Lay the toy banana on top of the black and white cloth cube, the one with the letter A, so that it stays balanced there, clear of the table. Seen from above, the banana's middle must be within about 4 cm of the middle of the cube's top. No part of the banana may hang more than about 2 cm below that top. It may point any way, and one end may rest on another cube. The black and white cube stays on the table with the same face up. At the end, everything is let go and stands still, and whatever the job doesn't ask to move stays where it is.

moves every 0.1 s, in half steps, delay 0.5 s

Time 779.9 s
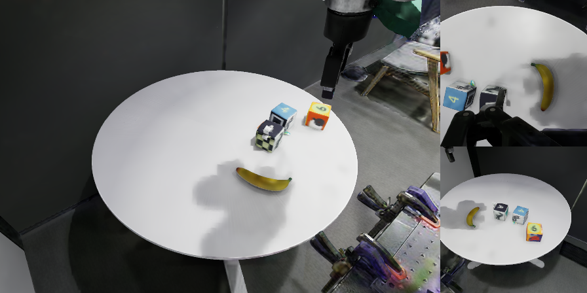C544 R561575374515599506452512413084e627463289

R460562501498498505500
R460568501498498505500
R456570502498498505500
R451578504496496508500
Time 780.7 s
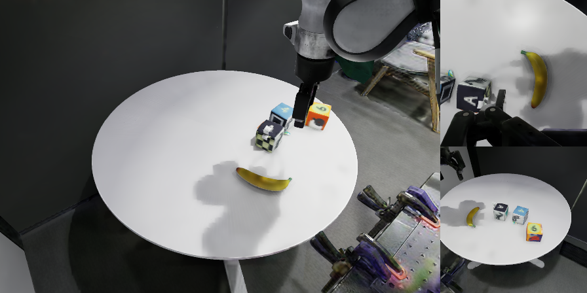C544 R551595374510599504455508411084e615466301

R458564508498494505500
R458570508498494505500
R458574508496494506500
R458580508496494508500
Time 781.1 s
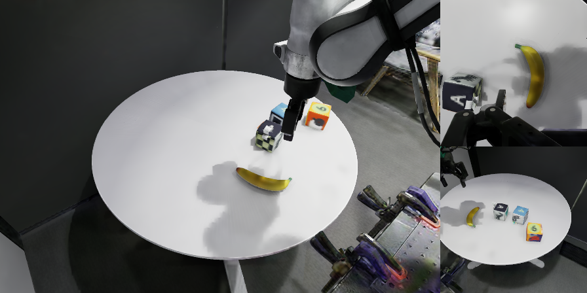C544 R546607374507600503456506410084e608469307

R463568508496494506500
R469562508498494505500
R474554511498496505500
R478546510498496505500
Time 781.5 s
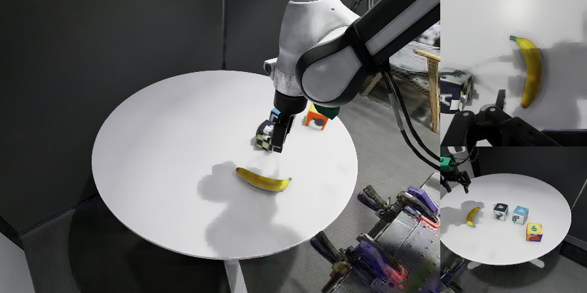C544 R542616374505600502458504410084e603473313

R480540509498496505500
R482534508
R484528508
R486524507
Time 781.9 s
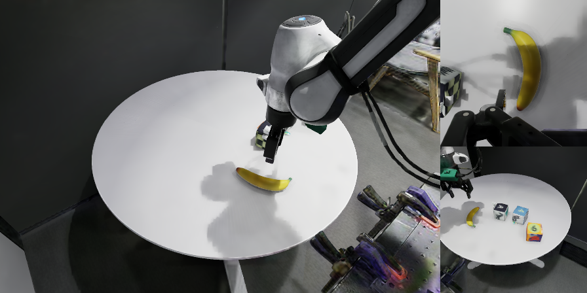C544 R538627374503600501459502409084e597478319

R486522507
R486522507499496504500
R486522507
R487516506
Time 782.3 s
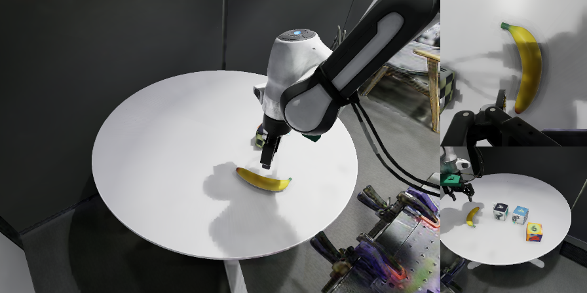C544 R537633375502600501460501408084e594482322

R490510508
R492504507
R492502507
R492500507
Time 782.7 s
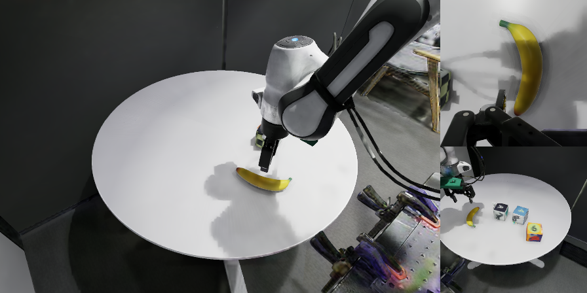C544 R536636375502600501461501408084e592483324

R492500507
R494502506
R495502504
hold
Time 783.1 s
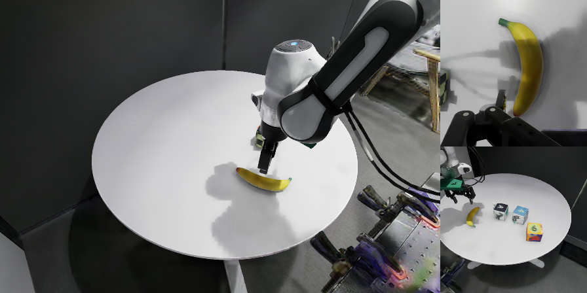C544 R536637375501600501461501408084e592484325

hold
hold
hold
hold
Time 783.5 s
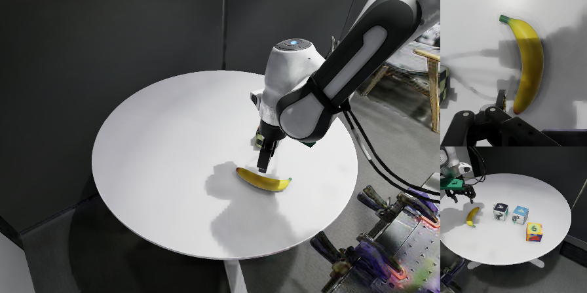C544 R535637375500600501462501407084e592485325

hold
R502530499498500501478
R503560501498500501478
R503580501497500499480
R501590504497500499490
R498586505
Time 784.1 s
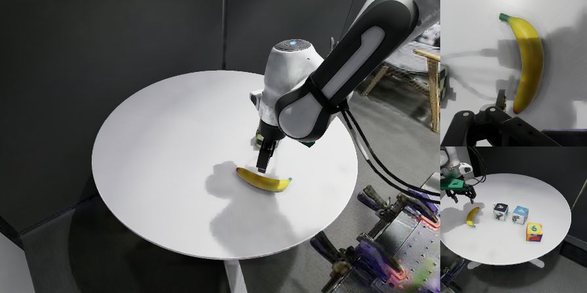C544 R535637375500600500462500407084e591486326

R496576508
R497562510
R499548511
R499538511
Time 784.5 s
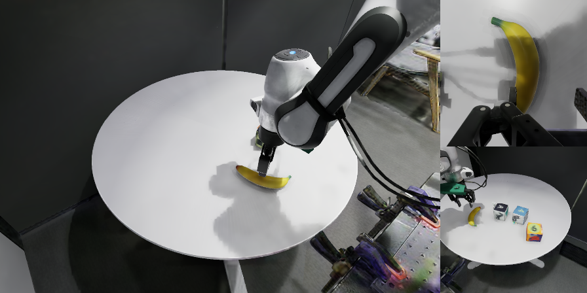C544 R535646375500600499462499408062e589490329

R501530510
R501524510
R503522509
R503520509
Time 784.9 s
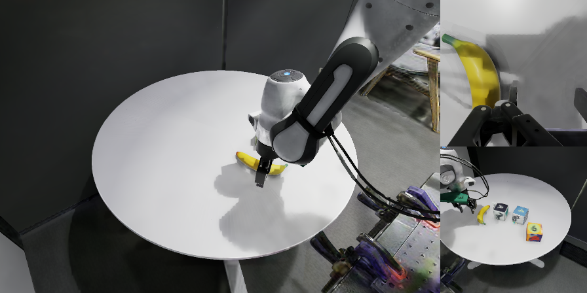C544 R535656374500600498462498408062e585497334

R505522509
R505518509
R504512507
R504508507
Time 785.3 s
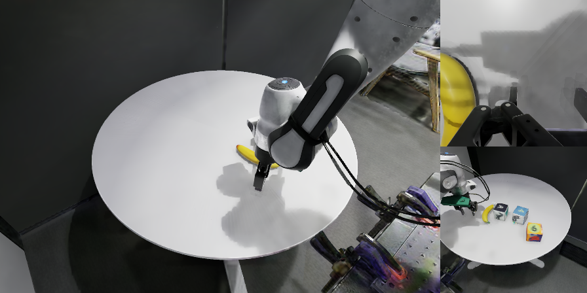C544 R534660375499600498461498408062e583501335

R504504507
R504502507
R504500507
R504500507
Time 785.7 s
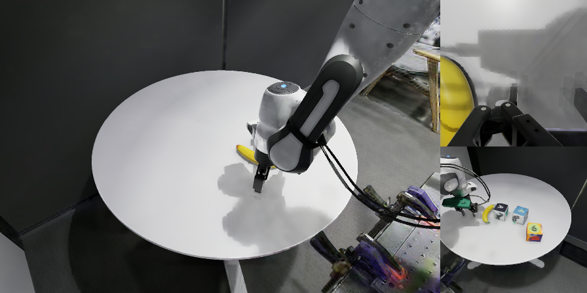C544 R534663375499600498461498408062e582502336

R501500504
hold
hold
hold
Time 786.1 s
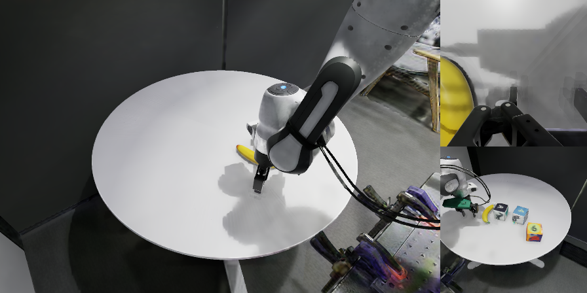C544 R535663375499600498461498408062e582503336

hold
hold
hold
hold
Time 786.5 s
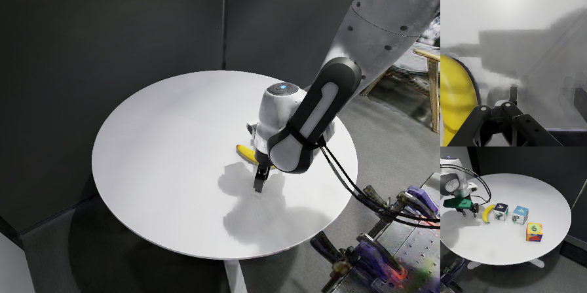C544 R535663376500600499463499407062e582503336

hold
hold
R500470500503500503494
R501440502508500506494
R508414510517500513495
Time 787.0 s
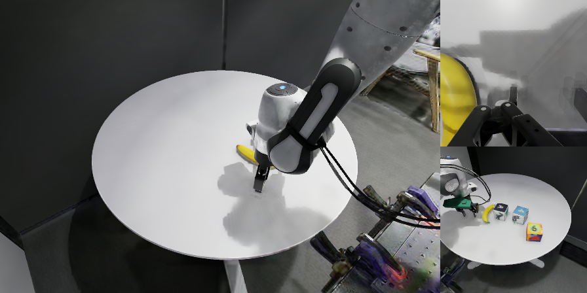C544 R535663376500600499463499407062e581503336

R520394514524500519500
R538400529529498524500
R552416541529498524500
R559448556531498523500
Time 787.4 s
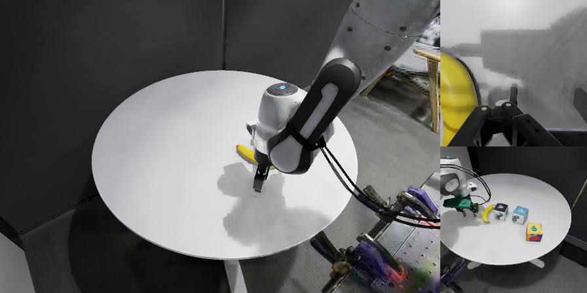C544 R534662376499600500462500407058e582502335

R556476565529498524500
R542514560521496518500
R526540550514496510500
R514548540508496506500
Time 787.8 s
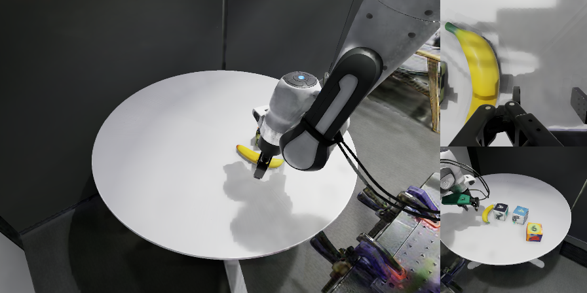C544 R534650384487598515462509408055e585496333

R496550533505496502500
R488544527503494501500
R489538525
R491532522
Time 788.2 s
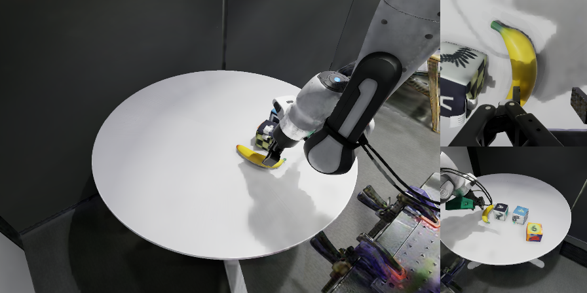C544 R540648392478594527460516410055e587496335

R495520516
R496516514
R496514512
R496516512
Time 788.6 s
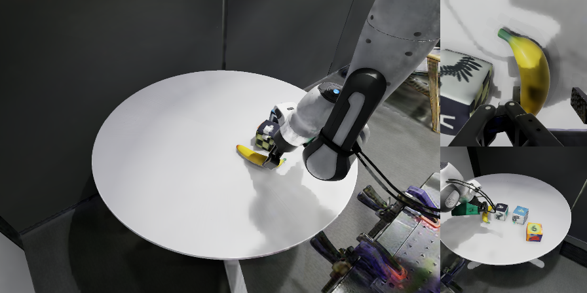C544 R541655396476593528460517410055e585503339

R496518512
R496518512
R498514511
R499508509
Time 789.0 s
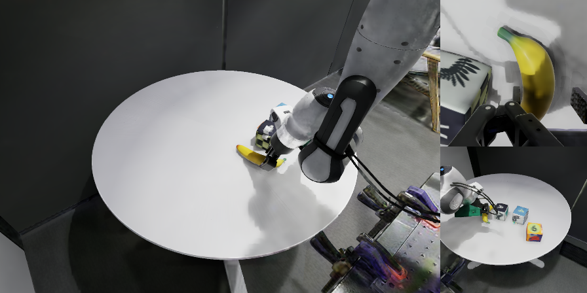C544 R540659397477593528460517410055e583508341

R500502506
R500500506
R500498506
R502498506
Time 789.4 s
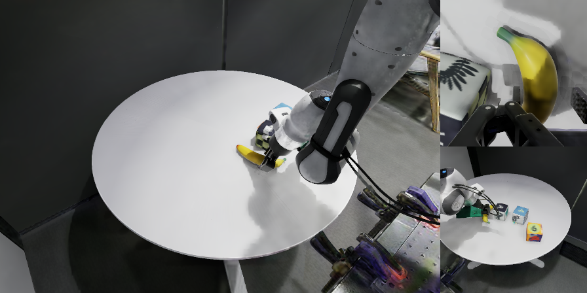C544 R539662398477593528460518410055e583510342

R501498504
hold
hold
hold
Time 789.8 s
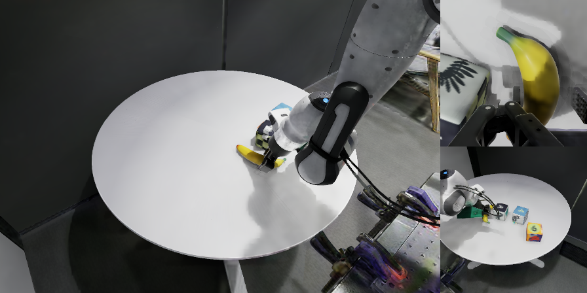C544 R539662399476593529461518410055e583511342

hold
hold
hold
hold
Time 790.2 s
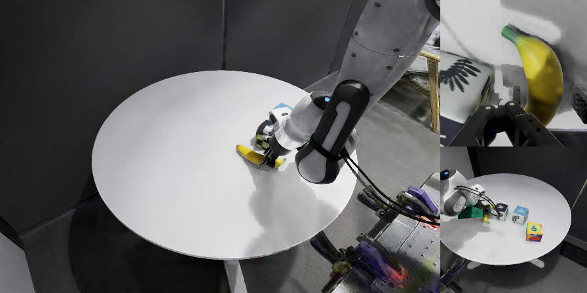C544 R539662399475593529462518409055e584511343

hold
R503500501500502500460
R503500501500502500460
R502500499500502500460
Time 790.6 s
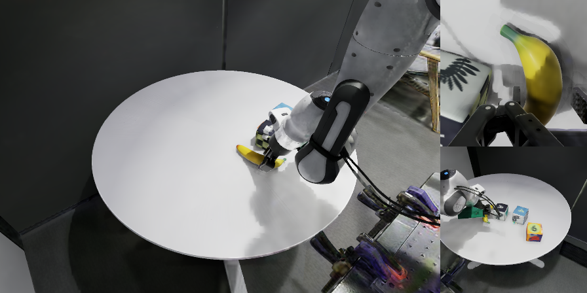C544 R539662399475593528462518409055e584511344

R502500499500502500460
R502500499500500500465
R501500497500500500467
R501502497500500500467
R501500497500500500467
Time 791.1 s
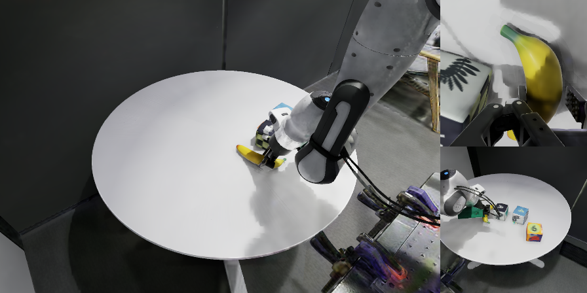C544 R539662399475593528462518409036e584511344

hold
hold
hold
hold
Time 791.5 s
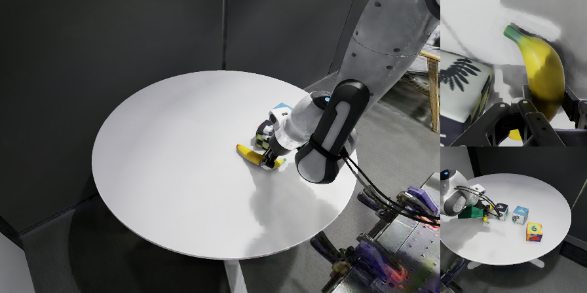C544 R539662399475592529461518410034e584510343

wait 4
R501476497
R502450495
R504410494
R506370494
R509344495499488498490
R515334495497474497490
R528340514496462495490
R545348538498458494490
R554396553500462494490
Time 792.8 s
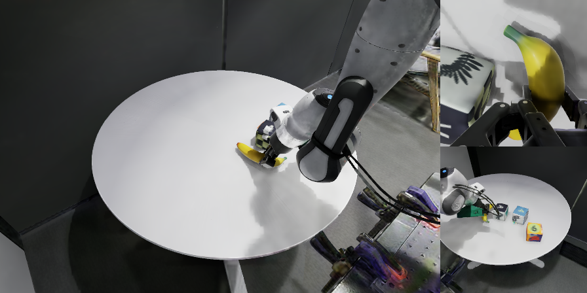C544 R539658400474592530461518410034e586507342

R552440552501470496490
R536480538501478496490
R515500526499482496490
R500504523499484496490
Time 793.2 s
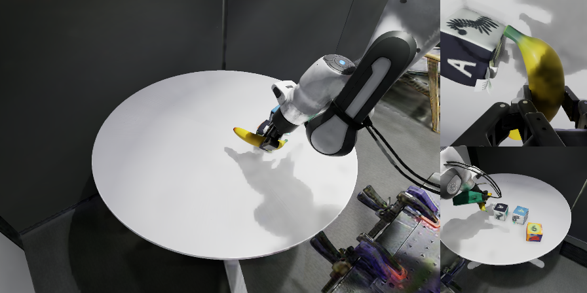C544 R537634401470592524474516405034e601492340

R496504527499486498490
R500502532501488497490
R505502534501488497490
R507502533501488497490
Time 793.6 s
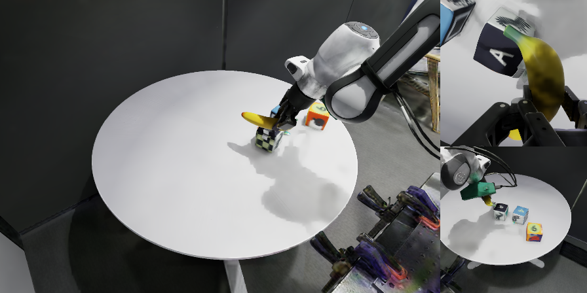C544 R545627407468592521485517403034e618487342

R506500530501490497490
R504498524501494497490
R502498518
R501496515
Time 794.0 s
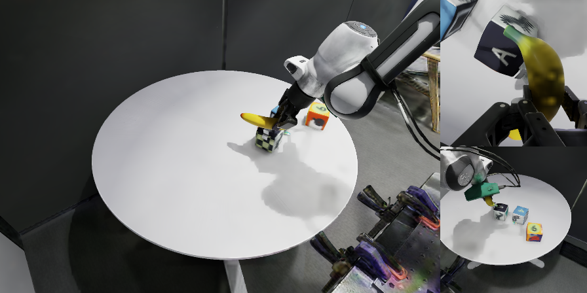C544 R545628409467592519490517402034e621489344

R501496515
R501496515
R503496514
R503498509
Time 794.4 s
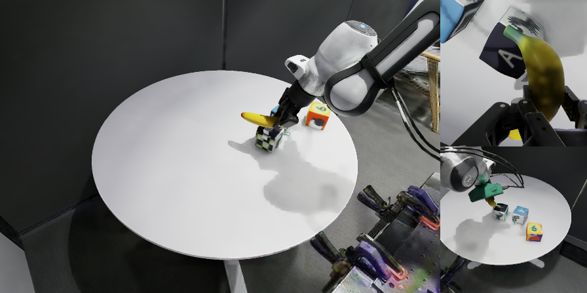C544 R546629411466592519492517402034e623490346

R501500504
hold
hold
hold
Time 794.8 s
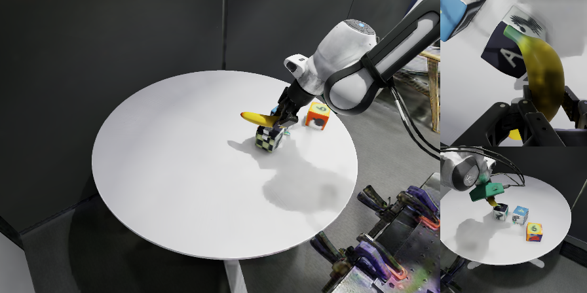C544 R546628412467593519494518402034e623491346

hold
hold
hold
R512500523
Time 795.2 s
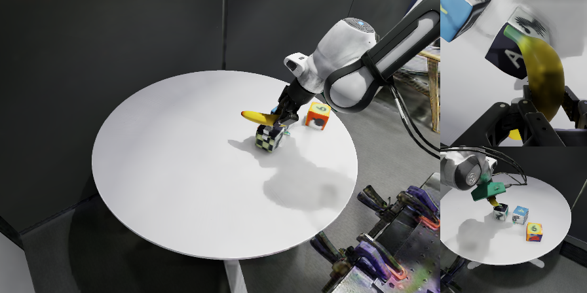C544 R546628413467593518495518402034e624491347

R525502549
R532516563498498501490
R533530567
R521534550
R508544531
R496548514
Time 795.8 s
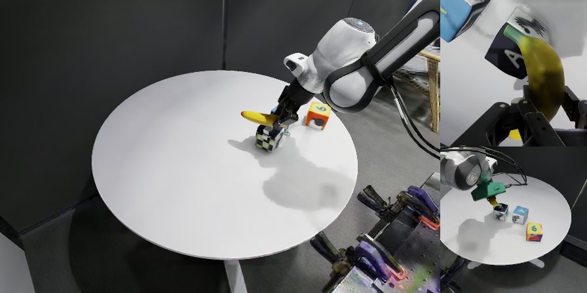C544 R547628415468593518493517402034e625492347

R492546507
R494540508
R497534510504496501490
R497528510506496500490
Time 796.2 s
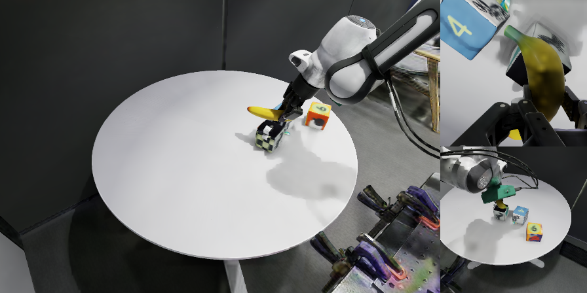C544 R552631423468593518493516402034e629496351

R495526510506496500490
R494524508506496500490
R494524508506496500490
R494520508506496500490
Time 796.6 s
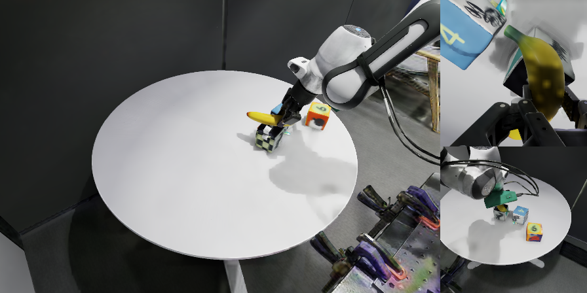C544 R552637423467593516493514401034e629500354

R495514510506496500490
R497508510506496500490
R497504510506496500490
R496504508506496500490
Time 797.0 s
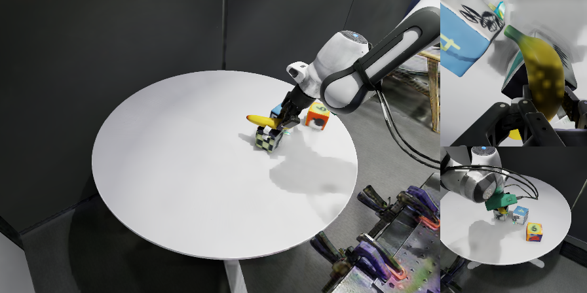C544 R552640423467593516493514401034e628503355

R496504508506496500490
R498504505
R499502503
hold
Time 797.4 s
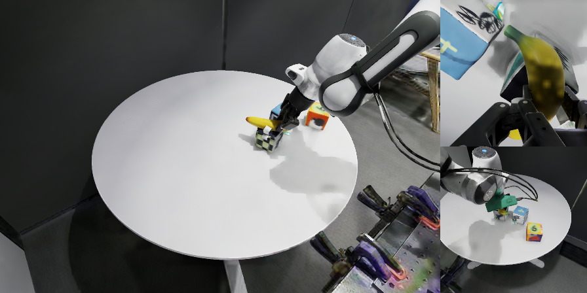C544 R552642423467593516493514401034e627504356

hold
hold
hold
hold
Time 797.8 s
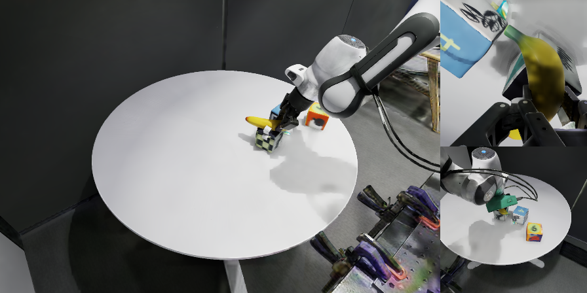C544 R551642424467593517495517402034e626504356

hold
R500500500498502501524
R500500500498502501524
R500500500498502501524
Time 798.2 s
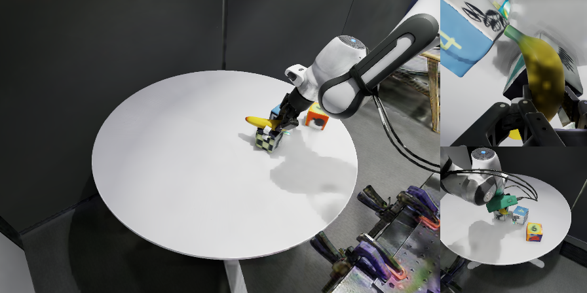C544 R552642424467593518495517402034e626504356

R499500498498500501517
R499500498498500501508
hold
hold
hold
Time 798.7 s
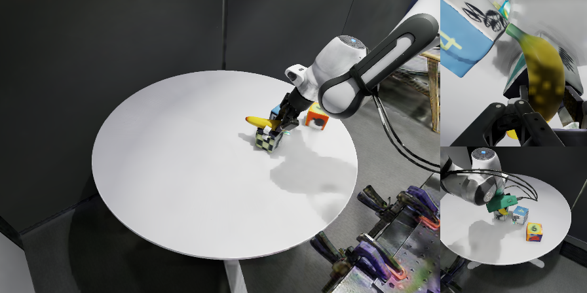C544 R552642424467593518495517402049e626504356

hold
hold
hold
hold
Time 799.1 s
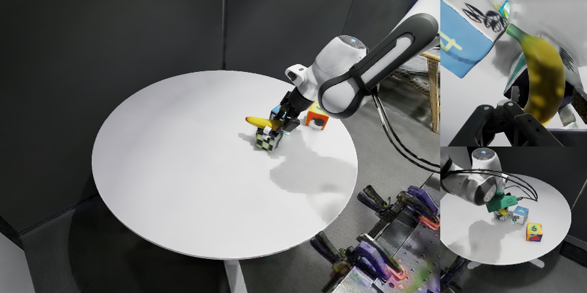C544 R552642424467593518495517402058e626504356

R509480495
R514460491
R528420484
R546386474
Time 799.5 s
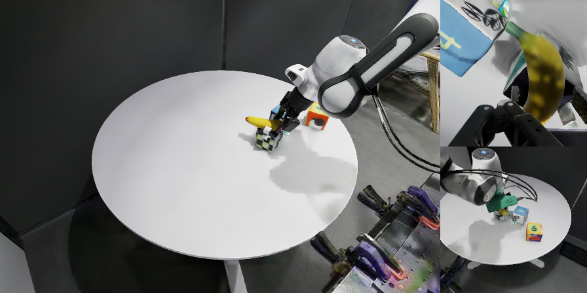C544 R551642424467593517495517402058e627504356

R554360467501500496526
R557348462502500493526
R546390461501500491525
R535436461501500491515
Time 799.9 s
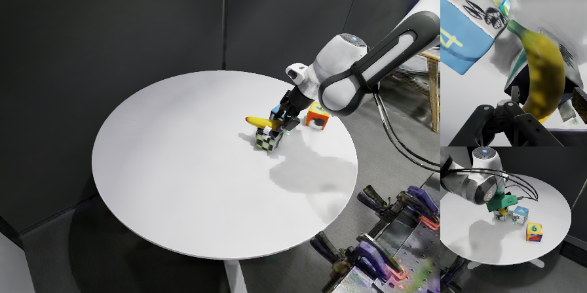C544 R551639425465592517495516401058e630502354

R524478464499500492506
R515498470
R514502478
R514500485
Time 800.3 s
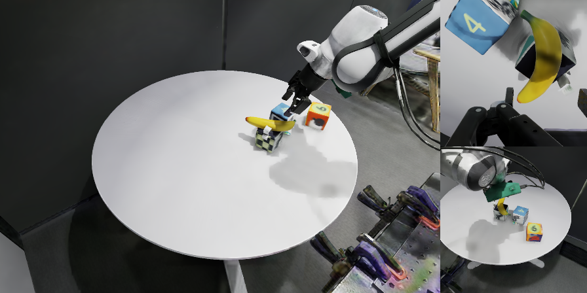C544 R555621425464591518494516402073e637493349

R513496489
R511494494
R508494497
R504496501
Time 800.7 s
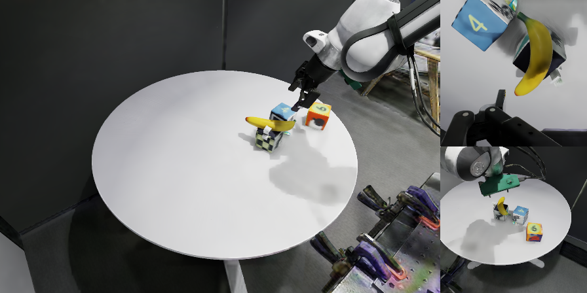C544 R557616422465592517495516402084e639488343

hold
hold
R499504503
R496504501
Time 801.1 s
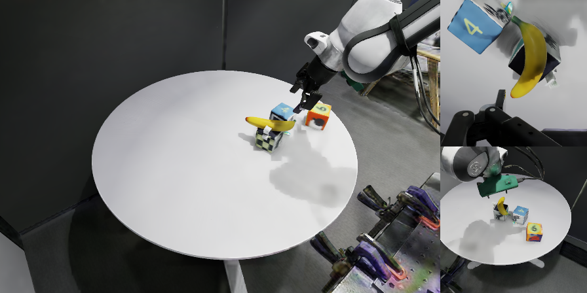C544 R558616420467593517495516401084e638486342

R496504501
R494504500
R494502500
R494502500
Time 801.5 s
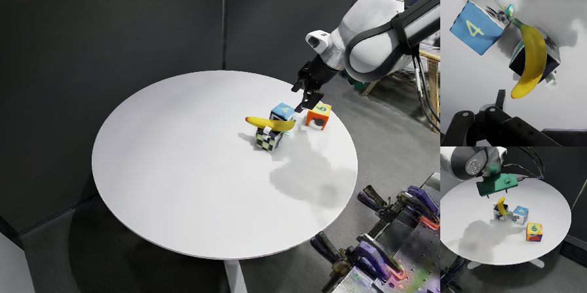C544 R559616420467593518495517402084e638486341

R494502502
R496502501
R497502503
R497502503
R497502503
R497500503
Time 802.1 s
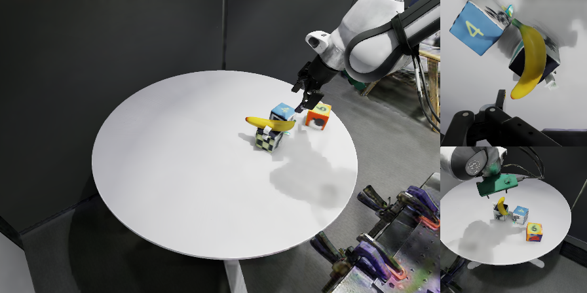C544 R559616420467593517495517402084e638486341

R497500503
R497500503
R498500505
R497498503
R497498503
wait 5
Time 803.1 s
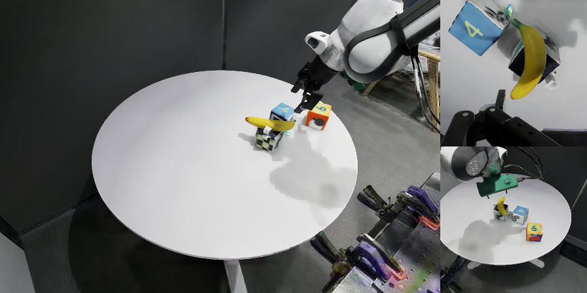C544 R559616420467593517495516402084e638486342

hold
hold
hold
hold
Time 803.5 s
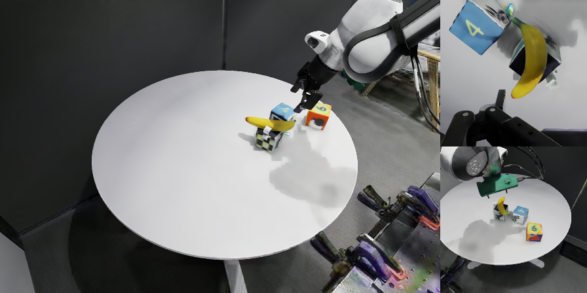C544 R559616420467593517495517402084e638486342

done
